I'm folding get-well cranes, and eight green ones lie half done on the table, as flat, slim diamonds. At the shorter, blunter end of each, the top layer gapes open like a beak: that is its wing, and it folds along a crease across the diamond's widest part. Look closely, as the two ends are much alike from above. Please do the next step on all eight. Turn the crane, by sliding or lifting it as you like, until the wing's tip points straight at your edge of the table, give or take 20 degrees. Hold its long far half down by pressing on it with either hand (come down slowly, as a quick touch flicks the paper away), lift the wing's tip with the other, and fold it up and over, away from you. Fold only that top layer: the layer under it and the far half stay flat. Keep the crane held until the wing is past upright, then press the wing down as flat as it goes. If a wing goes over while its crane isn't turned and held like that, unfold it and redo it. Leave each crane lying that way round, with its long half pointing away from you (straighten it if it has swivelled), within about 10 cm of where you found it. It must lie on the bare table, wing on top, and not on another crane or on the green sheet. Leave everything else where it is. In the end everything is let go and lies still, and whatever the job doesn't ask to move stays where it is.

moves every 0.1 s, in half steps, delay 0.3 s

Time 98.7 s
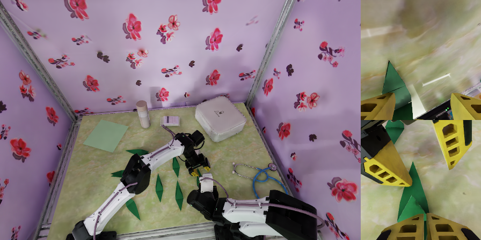C550 R532714332497556582599493508000 L534718347550581469587455522050

R476498513508494517500
R477490509508494517500
R481492506506496515500
R488492502504496513500 L498490504504498500500
R490494501505498511500 L494476503
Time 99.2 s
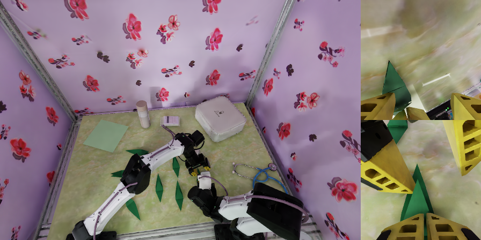C550 R530716336495556583599494510000 L534718347550581469587455522050

R490494501505498511500 L480462514
R492494501505498511500 L465448524502500502500
R492498501503498510500 L457430523512512501500
R492500503501498508500 L453412518522524499500
R492504503497498506500 L431396507541546497500
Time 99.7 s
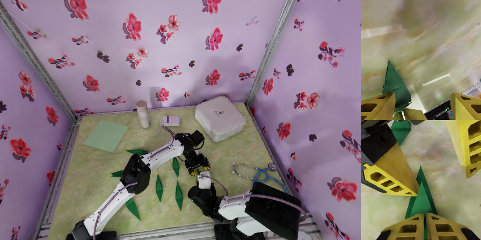C550 R529716336493555583599496511000 L534717347550581468587455521050

R494506503 L406380490553566497500
R496506501496500503500 L379380471563580494500
R496508501 L363382465570590489500
R498510498 L346416455572592487500
R499510494494500501500 L352448459572596485500
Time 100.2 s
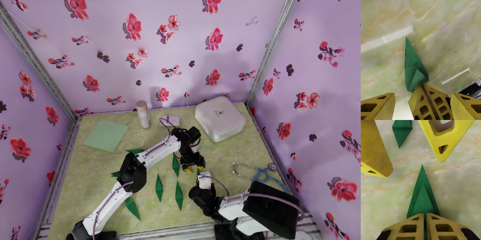C550 R529717336491555583599499512000 L525710345542585468589454494050

R501510492494498499500 L382506475562578486500
R501512492494498499500 L418544494552562486500
R501512492494498499500 L463534520540538487500
R501512492494498499500 L492506535532520488500
R501512492494498499500 L510470546528508485500
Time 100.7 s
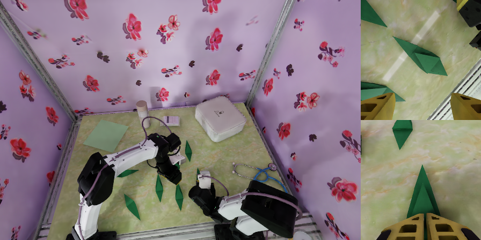C550 R528717337491554583599500511000 L495704327529592472569460439050

R501512492494498499500 L509462539522502487500
R501510492494498499500 L502462529517500492500
R501510492494498499500 L499464524513498494500
R503510492 L499466520511498495500
R503510494 L500474514508498497500
